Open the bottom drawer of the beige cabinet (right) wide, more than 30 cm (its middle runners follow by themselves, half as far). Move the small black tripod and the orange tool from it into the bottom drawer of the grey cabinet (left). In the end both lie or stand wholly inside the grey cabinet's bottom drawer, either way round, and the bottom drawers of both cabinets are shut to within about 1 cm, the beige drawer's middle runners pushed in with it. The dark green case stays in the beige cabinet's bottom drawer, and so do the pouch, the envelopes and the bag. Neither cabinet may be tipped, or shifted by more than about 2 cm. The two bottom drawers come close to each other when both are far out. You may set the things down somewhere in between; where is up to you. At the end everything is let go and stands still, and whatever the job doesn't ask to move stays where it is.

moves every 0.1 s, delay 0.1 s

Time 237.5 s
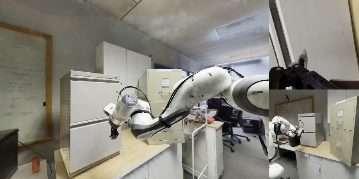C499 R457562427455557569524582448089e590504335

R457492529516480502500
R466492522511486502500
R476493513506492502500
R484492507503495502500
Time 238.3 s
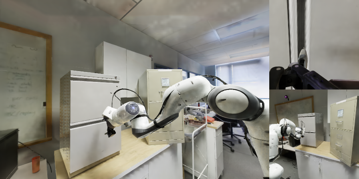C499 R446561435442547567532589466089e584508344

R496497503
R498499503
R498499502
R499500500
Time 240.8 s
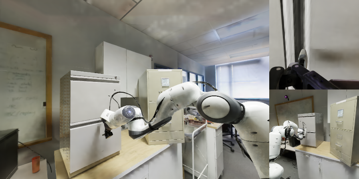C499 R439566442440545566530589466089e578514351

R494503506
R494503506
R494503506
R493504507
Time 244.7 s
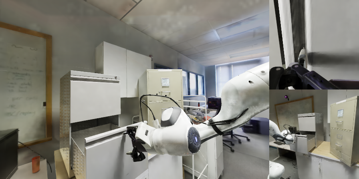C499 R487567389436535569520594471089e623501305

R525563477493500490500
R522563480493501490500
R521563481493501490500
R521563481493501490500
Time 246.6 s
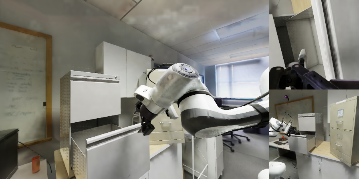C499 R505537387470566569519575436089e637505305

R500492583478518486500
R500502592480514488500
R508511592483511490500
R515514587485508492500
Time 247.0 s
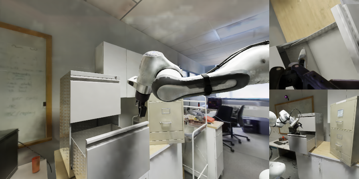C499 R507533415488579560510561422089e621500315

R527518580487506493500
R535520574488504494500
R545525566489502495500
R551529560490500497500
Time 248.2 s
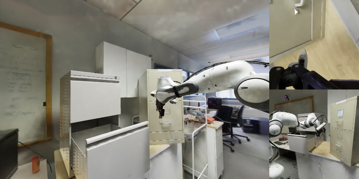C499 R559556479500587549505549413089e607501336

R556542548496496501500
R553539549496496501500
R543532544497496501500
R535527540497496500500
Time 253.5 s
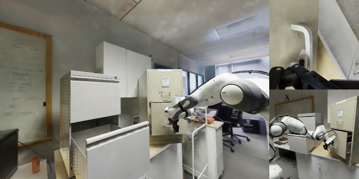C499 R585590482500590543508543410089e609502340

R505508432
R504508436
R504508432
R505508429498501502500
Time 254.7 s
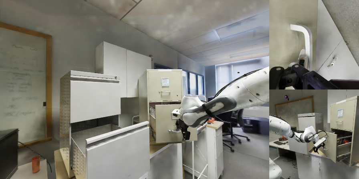C499 R588590446499591541507541409089e627501309

R505511429497500500500
R505511435
R505512432
R505512430498501500500
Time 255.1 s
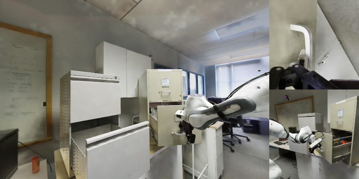C499 R589590434498592540508540408089e633504298

R504512436
R505513434
R505513432498501500500
R504513439
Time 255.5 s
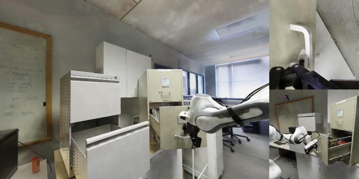C499 R590590421498592538507538408089e638510286

R504514439
R504514442
R503514449498501500500
R502514452
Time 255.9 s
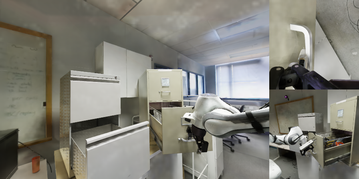C499 R591590409499592538508538408089e643518275

R502514457
R501514461498501501500
R501514466498501502500e523533481
R500515469498501502500e523530485
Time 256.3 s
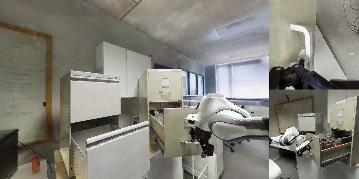C499 R592590402500592538509538408089e646525269

R500515472497502502500
R500515473497502501500
R500515474497501501500
R500515477497501501500
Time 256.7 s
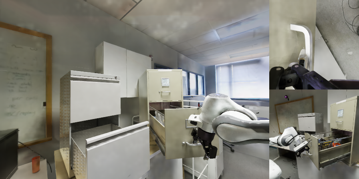C499 R592590398499593538508538408089e649530266

R500515478497501501500
R500515478497502501500
R499515480497502501500
R499515482497502501500e515517496
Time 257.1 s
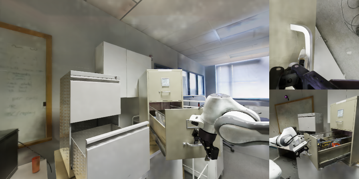C499 R592590397499593538509538408089e650532265

R499515483497502501500e514516497
R499515484497502501500
R499515485
R499515485
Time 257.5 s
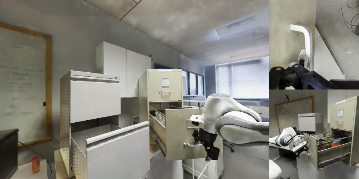C499 R592590396499593538508538408089e651532265

R499515485
R499515485
R499506489
R499498493
R499480494
R499462495
R497441494498504502500
R495428495500507504500
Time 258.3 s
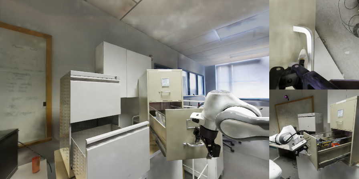C499 R594582394500593536507536407089e651532265

R494418496500518508500
R494412498500528511500
R495409501499534513500
R497408505498538513500e463461517
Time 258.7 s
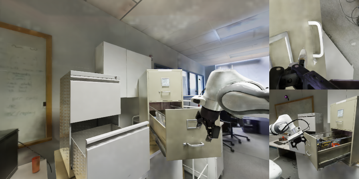C499 R593556391498592538484537409089e648530266

R498411509497539513500e459456522
R497413512497540513500
R497425522497540513500
R497437530497540514500
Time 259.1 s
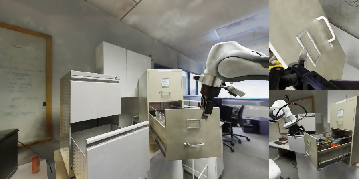C499 R592530390499592539447532422089e638522269

R498455542497541514500
R499468551497541514500
R499483560497541514500
R499492565498541514500
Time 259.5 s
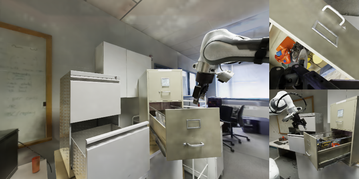C499 R592519400501593537417521448089e627512277

R499498570499541515500
R499501574500540515500
R499501569501536514500
R499501563502533512500
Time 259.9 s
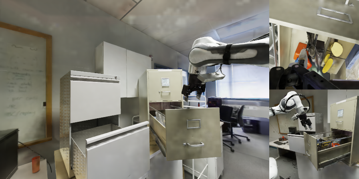C499 R591520417502594534402508482089e618505288

R499499549502525509500
R500498538502519507500
R500496526503512505500
R501496519503508503500
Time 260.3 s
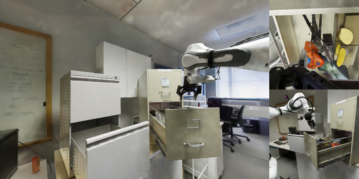C499 R591521426502594533400502502089e615502296

R501496514503505502500
R501497513503504502500
R501498512503504501500
R501499512502504501500
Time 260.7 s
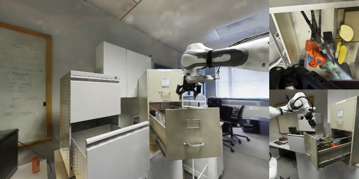C499 R591520427502594534400501504089e614502297

R501500511502503501500
R501501509
R501500505
R501500502
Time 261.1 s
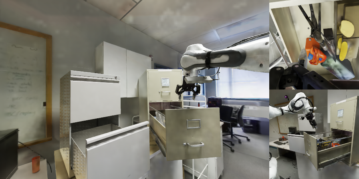C499 R591520430502594535400499507089e614501298

hold
R501499499
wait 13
R503506500500493499481
R506511501501487499481
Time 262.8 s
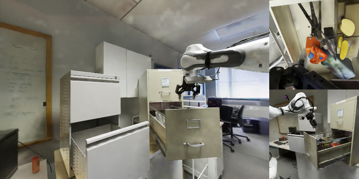C499 R591520430502593536400500506087e615501298

R512521504502475498483
R516530506503467498494
R516539507503462499500
R513545508503460500500
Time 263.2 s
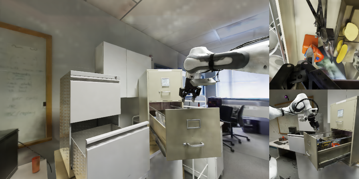C499 R597525433497593537402505480070e618502297

R505547509502466501500
R498548511502474502500
R491545511502484503500
R486542512501490503500
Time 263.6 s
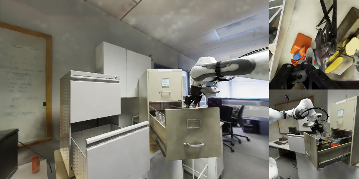C499 R601539437489593536412507454070e623503296

R486534510501494503500
R488527509501496503500
R491516507501497503500
R493509505501498504500
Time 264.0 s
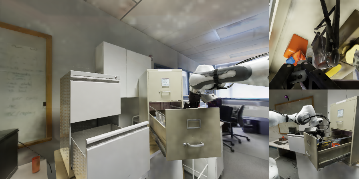C499 R599548439488593536413507451070e623502297

R494504503501498504500
R494502503501498504500
R494502502500498503500
R494502502500498503500
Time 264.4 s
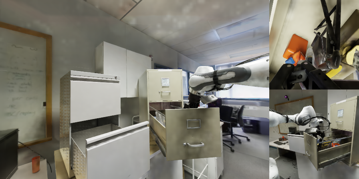C499 R598548439487592536413507451070e623502297

R495502502500499503500
R497502502
R498502501
hold
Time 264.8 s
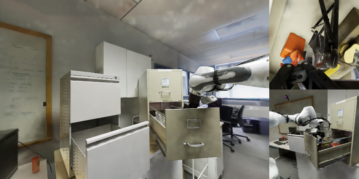C499 R597549440484592536414505450070e624502297

hold
hold
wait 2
R500499500500500500460
R500499500500500500460
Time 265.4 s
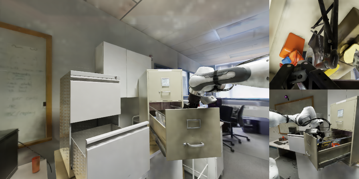C499 R597549440484592536414505450067e624502297

R500499500500500500460
R500499500500500500460
R500499500500500500460
R500499500500500500465
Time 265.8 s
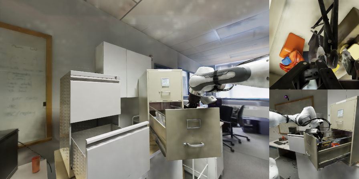C499 R597549440484592536414505450032e624502297

R500499500500500500469
R500499500500500499469
R500499500500500499469
hold
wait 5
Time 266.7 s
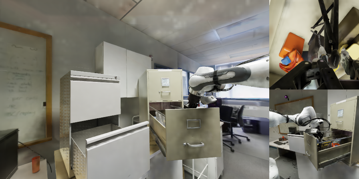C499 R596549440484592536414505450032e624502297

R502499501
R502499501
R502499501
R502499501
R502495501
R501490501
R498475502
R495462502
R492447502500500500490
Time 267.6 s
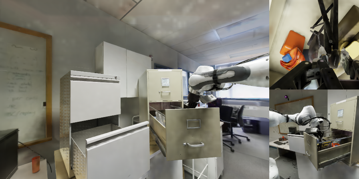C499 R596544441485592537414506449031e623502298

R490438503
R489430502501500501490
R488427503502500502490
R488424502504500502490
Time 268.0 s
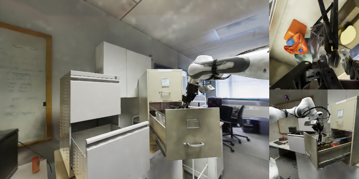C499 R594525441485591540415508448031e622501301

R488424502505500503490
R488424502505499503490
R488424502505499503490
R488424502505499503490
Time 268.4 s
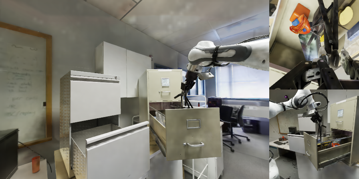C499 R592503441483587546415511448031e621500306

R487425503505498503490
R487433503505498503490
R487440504504498504490
R488456504502498503490
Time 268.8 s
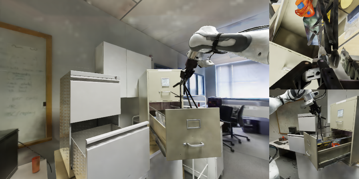C499 R591483441482583552416514448031e619499312

R490468504501498503490
R492481503
R493489502
R495493501
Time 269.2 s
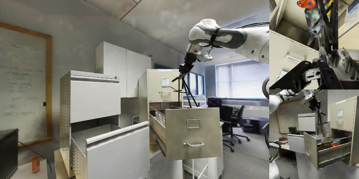C499 R589476442482582554416515448031e617499318

R495495499499499503490
R496496498499499503490
R497497498
R498498499
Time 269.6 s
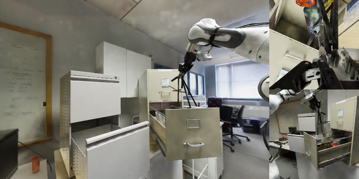C499 R588475442480582553416513447031e616499319

hold
hold
hold
hold
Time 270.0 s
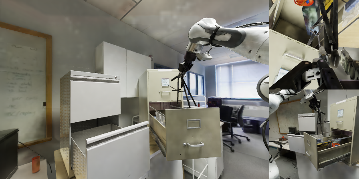C499 R588475442479582553416513447031e616499320

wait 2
R494500499
R488500499500499500490
R471500500500497501490
R456500500500496501490
R434499501500495501490
R419499503501494502490
